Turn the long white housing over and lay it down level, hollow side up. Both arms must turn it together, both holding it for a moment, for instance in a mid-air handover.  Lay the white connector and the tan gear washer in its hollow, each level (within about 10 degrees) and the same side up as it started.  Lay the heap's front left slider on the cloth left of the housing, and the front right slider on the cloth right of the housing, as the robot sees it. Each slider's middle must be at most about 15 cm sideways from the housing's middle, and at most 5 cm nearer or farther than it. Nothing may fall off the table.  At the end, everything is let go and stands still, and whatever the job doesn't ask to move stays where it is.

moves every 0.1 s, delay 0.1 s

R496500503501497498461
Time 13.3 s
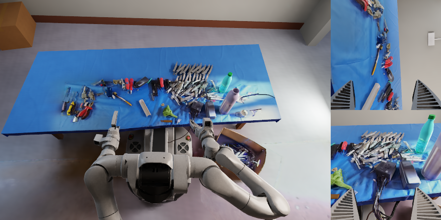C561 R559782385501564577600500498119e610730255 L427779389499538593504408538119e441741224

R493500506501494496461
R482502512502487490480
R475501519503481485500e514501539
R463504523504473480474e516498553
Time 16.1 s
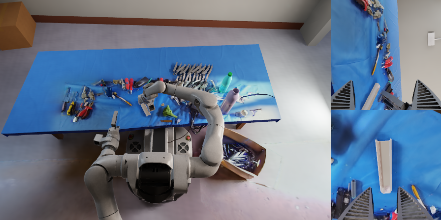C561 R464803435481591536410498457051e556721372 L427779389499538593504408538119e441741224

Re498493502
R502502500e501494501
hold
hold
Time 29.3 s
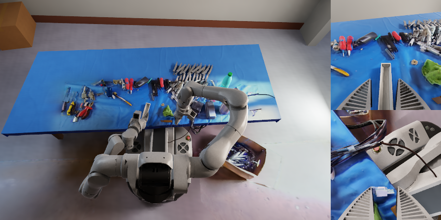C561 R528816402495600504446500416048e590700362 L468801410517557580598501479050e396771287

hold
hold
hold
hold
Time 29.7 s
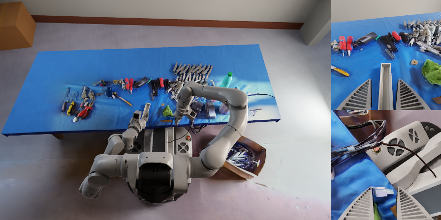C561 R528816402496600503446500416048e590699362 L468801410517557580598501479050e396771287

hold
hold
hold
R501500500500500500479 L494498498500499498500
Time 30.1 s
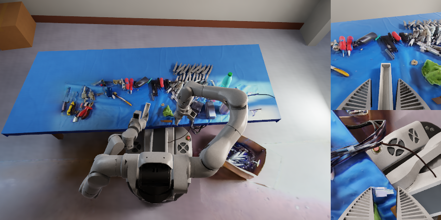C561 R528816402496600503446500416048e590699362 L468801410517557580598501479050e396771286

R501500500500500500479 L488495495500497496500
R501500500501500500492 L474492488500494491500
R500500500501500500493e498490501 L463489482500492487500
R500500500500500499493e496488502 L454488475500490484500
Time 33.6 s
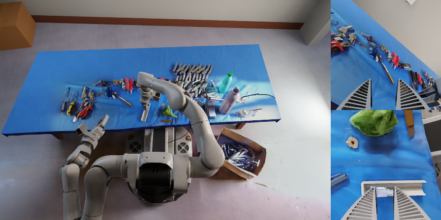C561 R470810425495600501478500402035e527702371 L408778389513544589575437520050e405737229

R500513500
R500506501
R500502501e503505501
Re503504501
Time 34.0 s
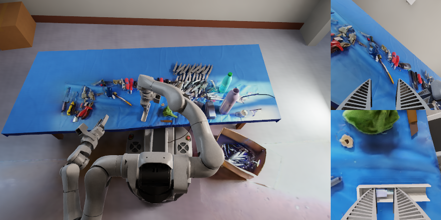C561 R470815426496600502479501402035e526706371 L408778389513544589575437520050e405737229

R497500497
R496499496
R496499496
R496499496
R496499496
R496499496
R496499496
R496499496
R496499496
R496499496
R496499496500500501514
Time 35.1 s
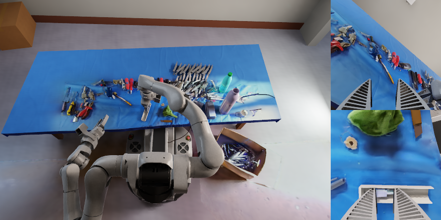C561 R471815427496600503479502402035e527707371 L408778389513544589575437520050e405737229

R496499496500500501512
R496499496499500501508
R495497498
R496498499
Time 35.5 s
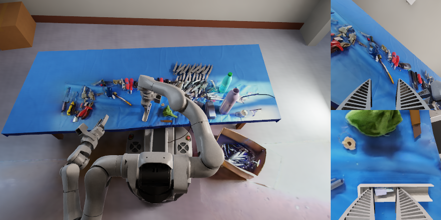C561 R471816426496600502479501402045e527707371 L408778389513544589575437520050e405737229

R497499499
R499492500
R499485500
R503471503500502500492
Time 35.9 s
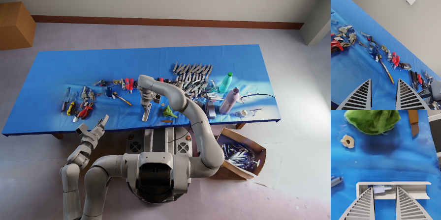C561 R470814425495600502479501402045e528705371 L408778389513544589575437520050e405737229

R507461503500505501492
R521468511502513502500
R534480518503519502500
R550492522502527502500
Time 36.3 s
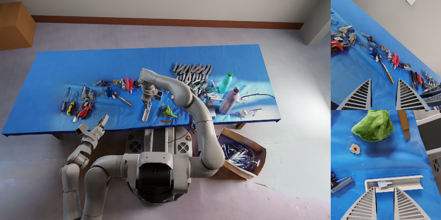C561 R474803427493600504467501406037e534698373 L408778389513544589575437520050e405737229

R557498525502532504500
R557510521501530503500
R550517518500526503500e540507501
R530519509499515502500e523501500
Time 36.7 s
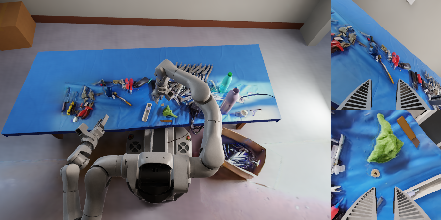C561 R493802435491599510433501426037e550700375 L408778389513544589575437520050e405737229

R518517510501506499500
R506509505
R505507501
R505505500
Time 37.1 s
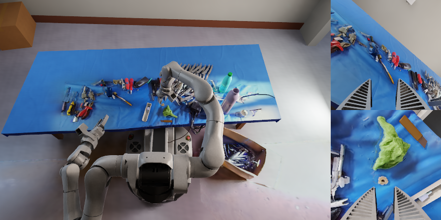C561 R498806438491599511426500433037e554701375 L408778389513544589575437520050e405737229

R506505500
R506505500
R506505500
R503503500
R502502500
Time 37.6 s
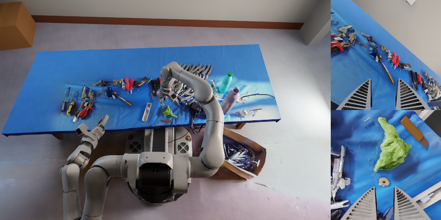C561 R499807438491599511426501433037e554701375 L408778389513544589575437520050e405737229

R502501500
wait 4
R500505500
R500510499
R501519499
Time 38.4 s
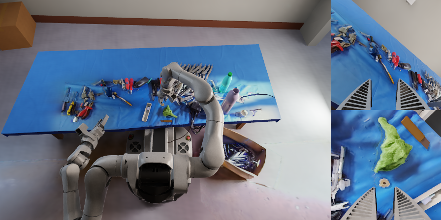C561 R499809438491599511426501433037e554702375 L408778389513544589575437520050e405737229

R501525499
R500520499e501505500
R499512499e500500500
R496502501
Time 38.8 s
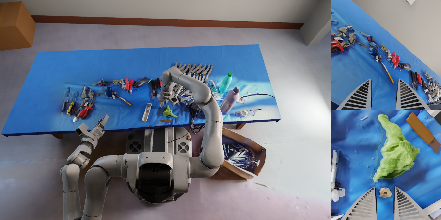C561 R501817437492599510426501433037e554706375 L408778389513544589575437520050e405737229

R496499502
R496499502
R496499503
R496499503
R496499502
R498499500
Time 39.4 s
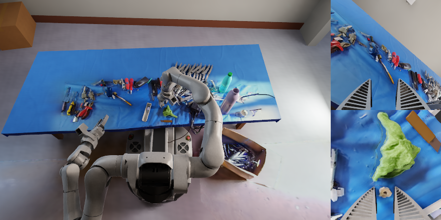C561 R500817438492599511426501433037e554705375 L408778389513544589575437520050e405737229

hold
hold
hold
R499499500
R499498500
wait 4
R500499501500500500478
R500500500500500500478
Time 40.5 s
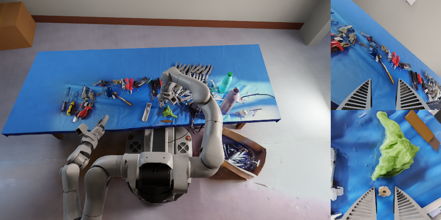C561 R500817438491599511426501433031e554705375 L408778389513544589575437520050e405737229

R500500500500500500490
R500500500500500500491
R500500500500500500491
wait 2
R500493500
R500486500
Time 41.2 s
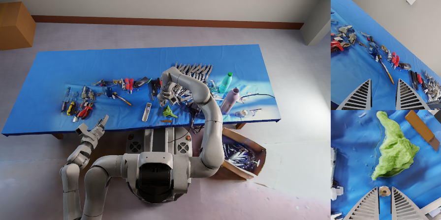C561 R500817438492599511426501433025e554704375 L408778389513544589575437520050e405737229

R495471496500498501490
R488460492501495501490
R474465482501487501490
R464476472500481501490
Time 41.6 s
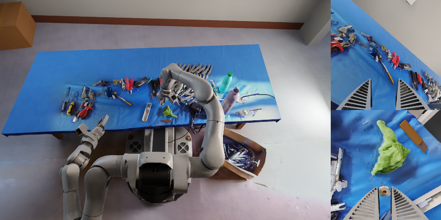C561 R498807435491599510430501429025e555698375 L408778389513544589575437520050e405737229

R452490461500475501490e484479499
R447500456500472501490e479484499
R453506460500474500490
R459507463500477500490
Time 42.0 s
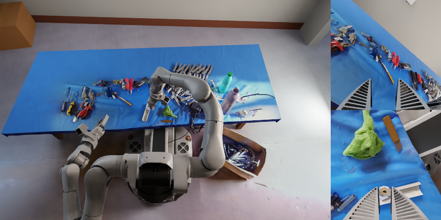C561 R480804420488599507458501409025e550691374 L408778389513544589575437520050e405737229

R469504473500483500490
R476501481500489501490
R486499491500495501490
R491498495
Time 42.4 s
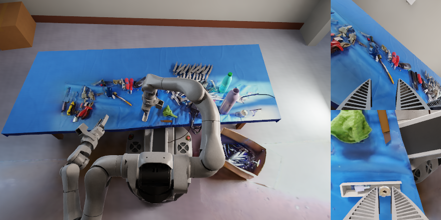C561 R470806411488599504477501403025e544691374 L408778389513544589575437520050e405737229

R493497498
R494497499
R494497499
R494497499
R495497499
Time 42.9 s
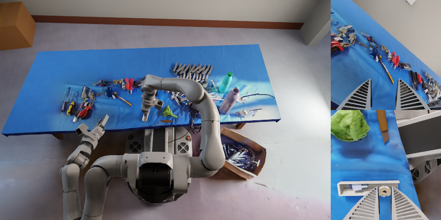C561 R470806410488599504477501403024e543691374 L408778389513544589575437520050e405737229

R496499500
R497499500
hold
hold
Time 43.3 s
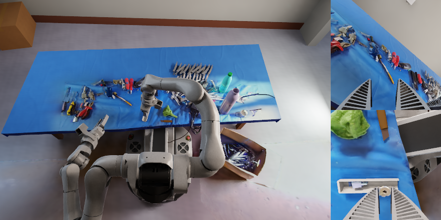C561 R469806410487599504478501403024e543691374 L408778389513544589575437520050e405737229

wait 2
R499506500
R498511500
R500519500
R502525500
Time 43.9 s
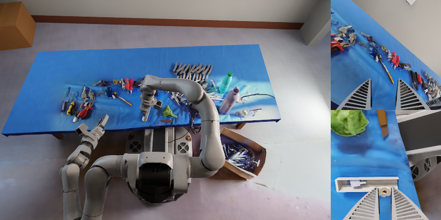C561 R467807410486599504478501402024e542692374 L408778389513544589575437520050e405737229

R505523500
R508518500
R509512501
R510509501
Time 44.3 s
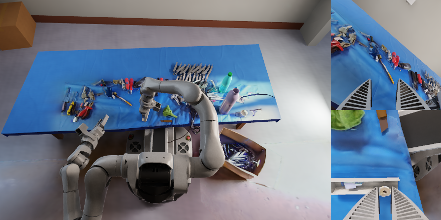C561 R465812410485599504478500402024e542696374 L408778389513544589575437520050e405737229

R511508501
R510507501
R510507502
R506504501
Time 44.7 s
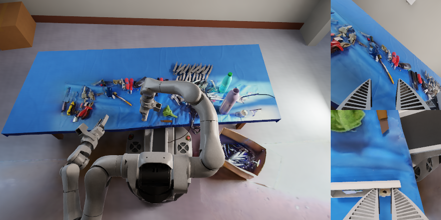C561 R466813410486599504478501402024e542696374 L408778389513544589575437520050e405737229

R504502500
R503502500
R502501500
hold
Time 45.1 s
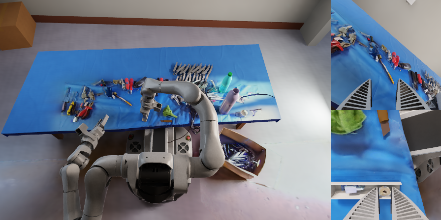C561 R467814411486599504478501402024e542697374 L408778389513544589575437520050e405737229

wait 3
R502501500
R503502499
R502503500
R500504500
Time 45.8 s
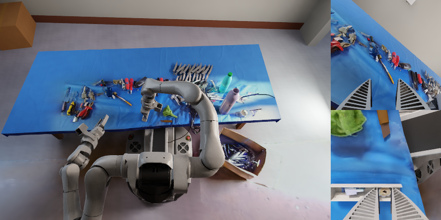C561 R468815411487599504478501402024e542697374 L408778389513544589575437520050e405737229

R499502500
hold
R498500501
R498500501
R498500501
hold
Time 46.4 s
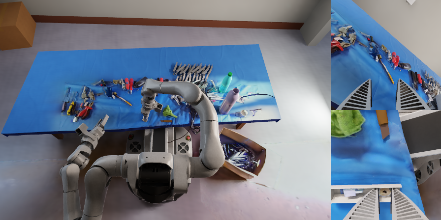C561 R468815410487599504478501402024e542697374 L408778389513544589575437520050e405737229

hold
hold
hold
hold
hold
R501500500
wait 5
R501500500500499500514
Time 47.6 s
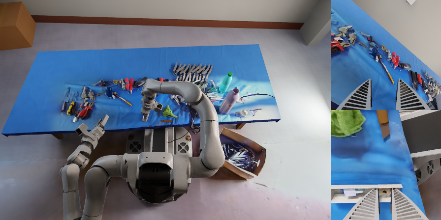C561 R468816410487599504478501402024e543697374 L408778389513544589575437520050e405737229

R500500500500500500512
R500499499500500500508
hold
hold
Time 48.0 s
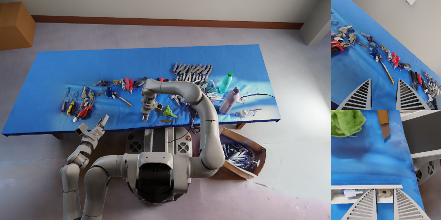C561 R469816410487599504478501402034e543697374 L408778389513544589575437520050e405737229

hold
R499494500
R499489500
R499479500500500500488
R498471499499500501488
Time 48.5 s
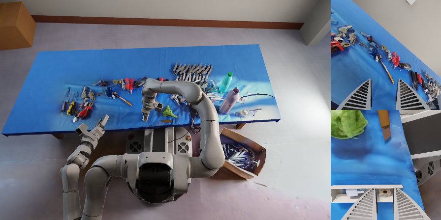C561 R470814411488599504478502402031e543695374 L408778389513544589575437520050e405737229

R503465504500504502495
R511464510501507502500
R528475524502514502500
R540486532502520503500
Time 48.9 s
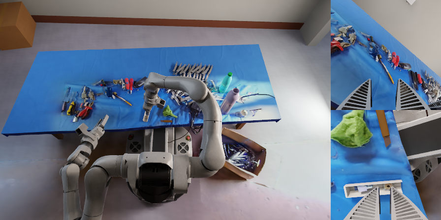C561 R475803413487599505470501405021e549689374 L408778389513544589575437520050e405737229

R551493538502524504500
R558496540502526503500
R561498541503527503500
R559498541503527503500
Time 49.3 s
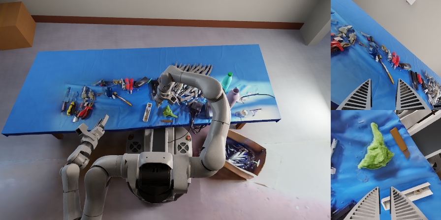C561 R495800428486598513440502420022e564689372 L408778389513544589575437520050e405737229

R559498541503527503500
R558498542503526503500
R549506535502522503500
R540515528501518502500e515521496
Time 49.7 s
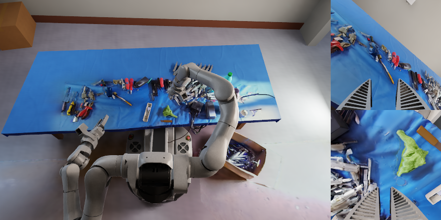C561 R519799443488597522416502446022e576691369 L408778389513544589575437520050e405737229

R522521514500510501500e508522499
R504521503500504502500
R497511501
R496502502
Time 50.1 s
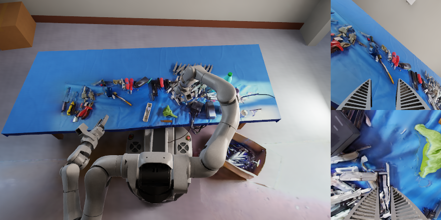C561 R529806448490597523409501458022e580697368 L408778389513544589575437520050e405737229

R495499502
R494498502
R494498502
R495498502
R496498501
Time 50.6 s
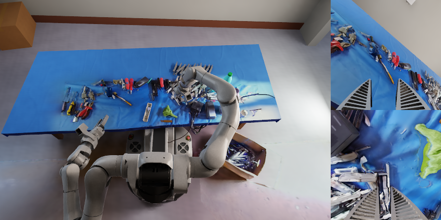C561 R528807448490597524409501458022e580698368 L408778389513544589575437520050e405737229

R497499501
hold
hold
hold
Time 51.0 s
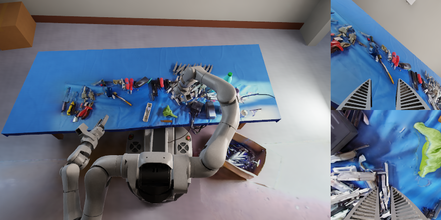C561 R528807448489597524409500458022e580698368 L408778389513544589575437520050e405737229

hold
R499505500500499500500
R499511500500498499500
R498514499
R499516498
R501515498
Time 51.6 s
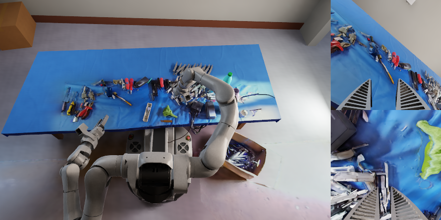C561 R527810449490596524410501457022e579700369 L408778389513544589575437520050e405737229

R502514498
R502513498
R503512498
R503508498
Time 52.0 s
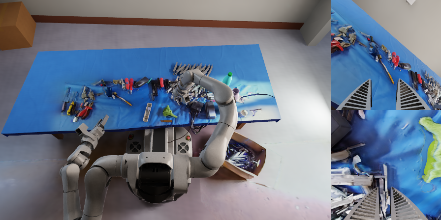C561 R526814449489596524410501457022e578702369 L408778389513544589575437520050e405737229

R504505497
R504504497
R504504497
R505504497
R505504497
R504504498
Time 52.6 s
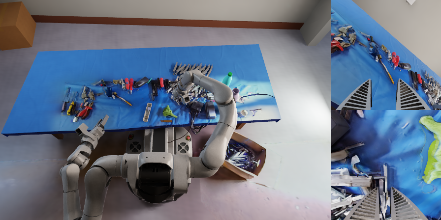C561 R526815449489596524410501457022e578703369 L408778389513544589575437520050e405737229

R503503498
R502502499
hold
hold
